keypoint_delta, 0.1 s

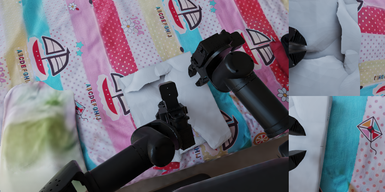R 189 868 347, -5 100 -3, 51 0 -86, 30. L 77 886 253, -10 83 55, 96 -6 27, 10. Camera 929, 0 95 31, 100 0 0

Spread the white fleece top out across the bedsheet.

R500498502501500502500500502 L500500500491501497509499503
